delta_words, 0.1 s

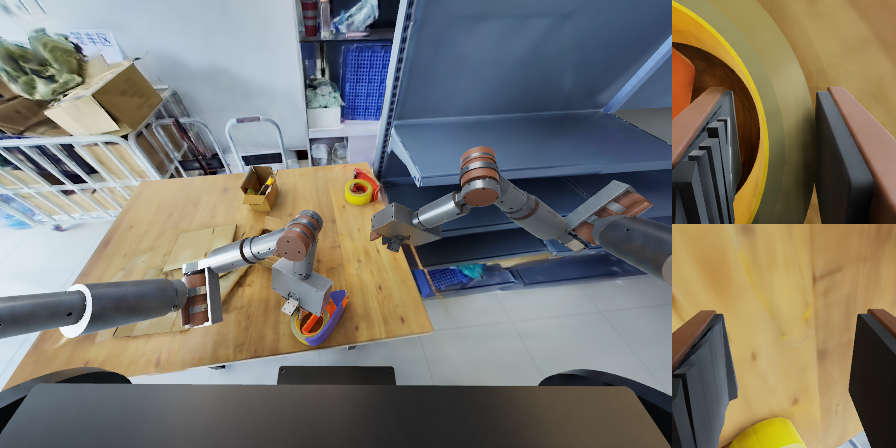R 121 504 354, -45 85 27, -88 -47 1, 35. L -106 605 182, -17 93 -33, -88 0 47, 21. Base. Head 0 52. Camera 652, 0 78 63, 100 0 0

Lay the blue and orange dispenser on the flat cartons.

R right 0 close 2 L right 0 tipaway 0 close 21 B500500500
